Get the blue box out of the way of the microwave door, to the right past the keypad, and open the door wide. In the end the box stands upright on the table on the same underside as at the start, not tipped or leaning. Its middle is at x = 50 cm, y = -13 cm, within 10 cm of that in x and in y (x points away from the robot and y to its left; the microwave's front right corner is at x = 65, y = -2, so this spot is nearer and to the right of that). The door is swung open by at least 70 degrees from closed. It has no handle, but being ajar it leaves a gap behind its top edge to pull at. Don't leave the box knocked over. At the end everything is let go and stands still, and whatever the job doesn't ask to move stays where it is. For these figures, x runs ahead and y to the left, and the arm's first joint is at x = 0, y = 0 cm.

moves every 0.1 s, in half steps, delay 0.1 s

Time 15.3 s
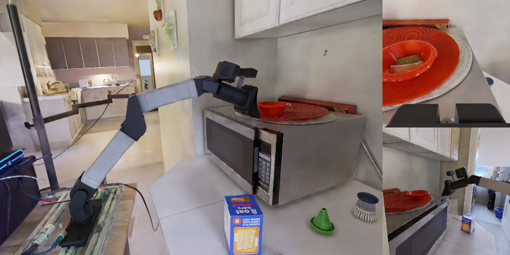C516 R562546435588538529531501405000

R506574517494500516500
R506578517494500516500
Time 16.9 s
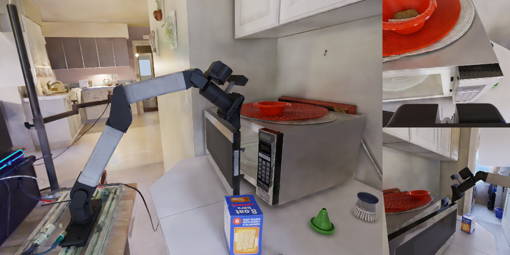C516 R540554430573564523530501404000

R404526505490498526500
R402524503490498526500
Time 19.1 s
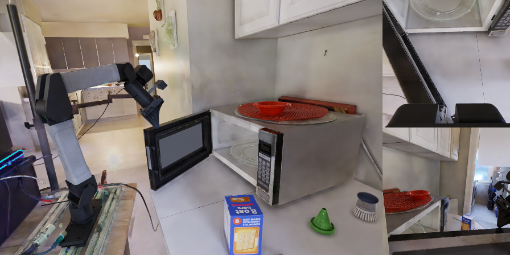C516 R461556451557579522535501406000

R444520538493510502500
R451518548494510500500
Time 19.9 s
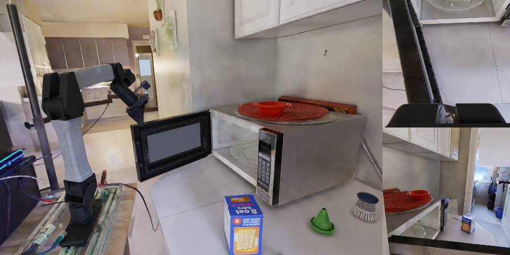C516 R443557466556580521533501406000

R467518551494506497500
R471518544494506497500
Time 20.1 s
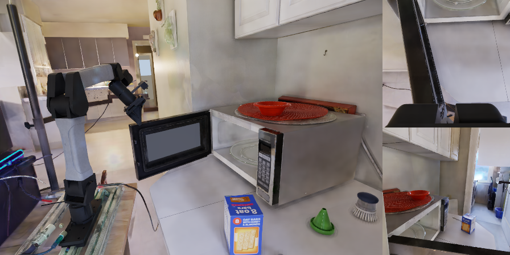C516 R439557471556580521533501406000

R487502523496506496500
R500490503494504495500
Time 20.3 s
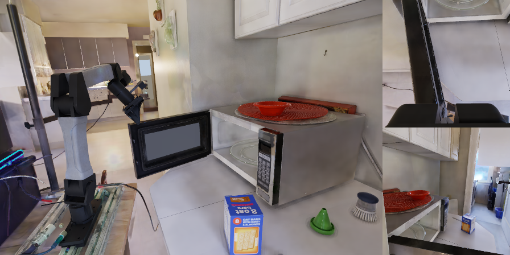C516 R437557474557580520532501405000

R516460479497504489500
R527438468498502485500
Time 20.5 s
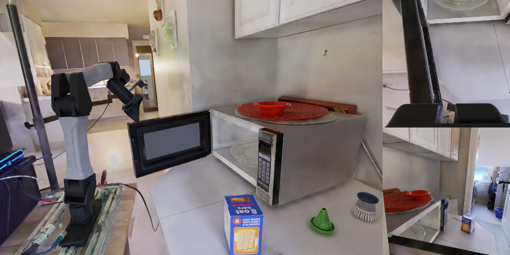C516 R437554473558579520531501405000

R532424462502500474514
R533416460504500466508
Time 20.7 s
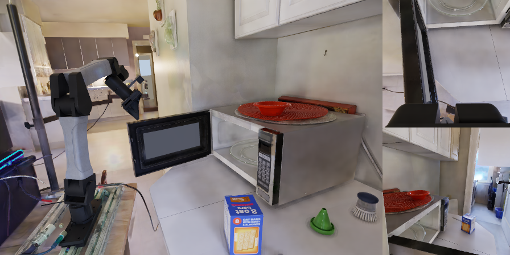C516 R438549471560577521531502405000

R528432463501500469540
R521452471499500475540
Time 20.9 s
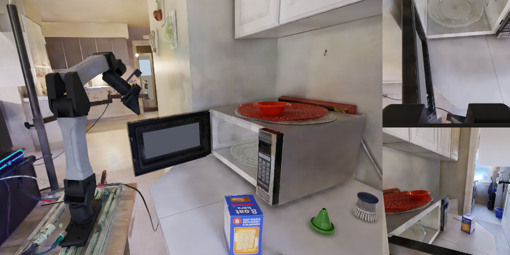C516 R441542469566572523530503405015

R515476481494498483540
R508490488491498489535
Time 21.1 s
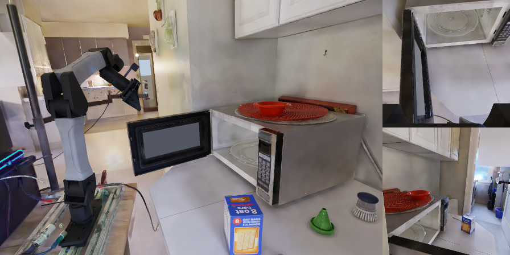C516 R442538467570567524529503404049

R503496494491498492515
R501498496493498493508
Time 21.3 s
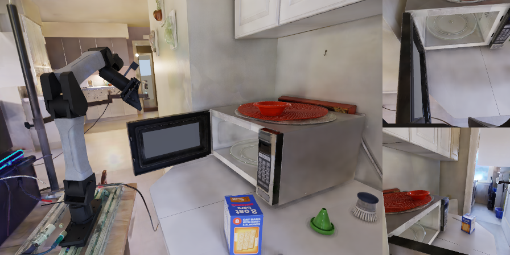C516 R443537466571566524529502404070

R500502497493496496500
R499504499493496496500
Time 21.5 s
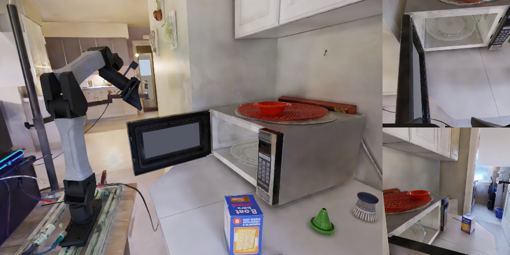C516 R443537466572565523529502404074

R497504497493496496500
R499504499494498497500
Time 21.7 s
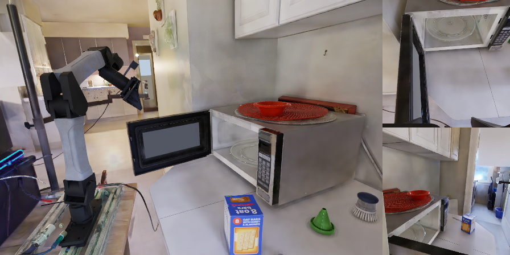C516 R443537466572565523530501404074

R499504499
R499506499
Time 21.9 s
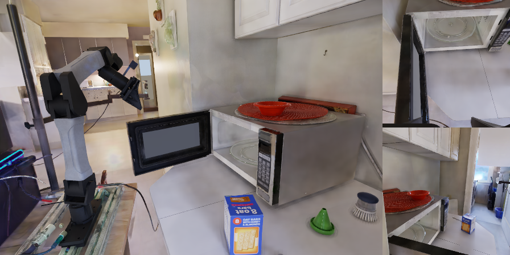C516 R443537466573565523530500405074

R499504501
R499504501
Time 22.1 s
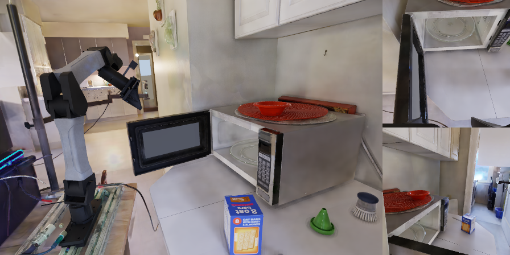C516 R443537466573565523530500405074

R499504501
R500504503
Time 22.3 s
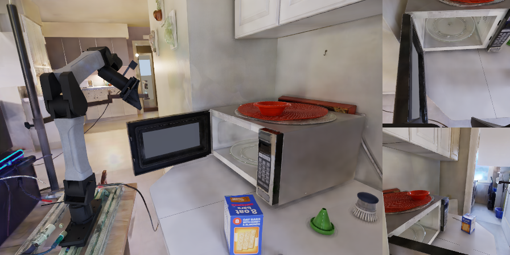C516 R443537465573565523530499405074

R500504503
R500504503
R500504503
R500504503
R500504503
R500504503
R500504503
hold
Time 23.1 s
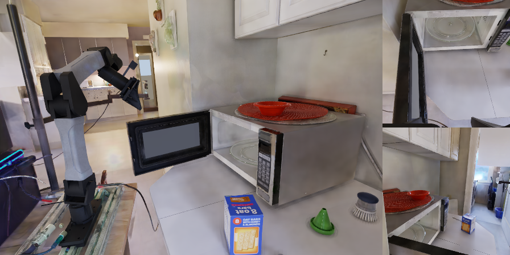C516 R443537465573565522530499405074

hold
hold
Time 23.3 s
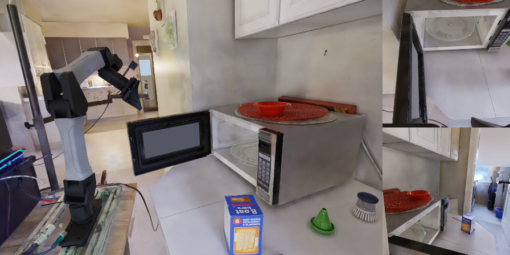C516 R443537466573565522530499405074

hold
hold
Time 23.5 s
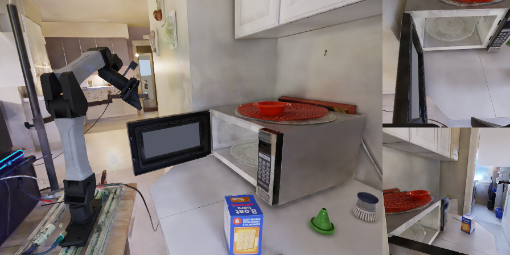C516 R443537466573565522530499405074

hold
hold
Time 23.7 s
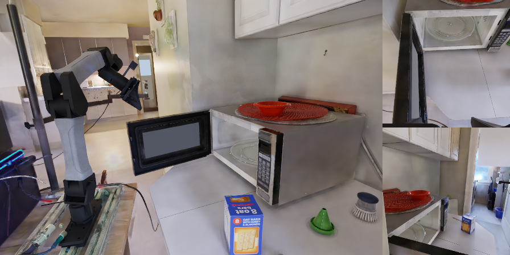C516 R443537466573565522530499405074

hold
hold
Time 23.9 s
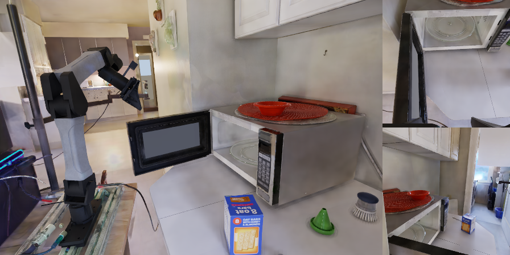C516 R443537466573565522530499405074

hold
hold
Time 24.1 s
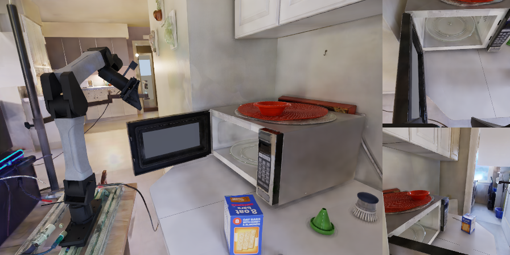C516 R443537466573565522530499405074

hold
hold
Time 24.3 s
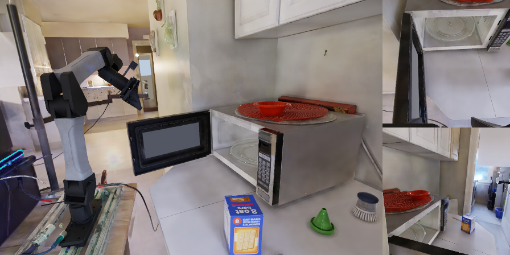C516 R443537466573565522530499405074

done
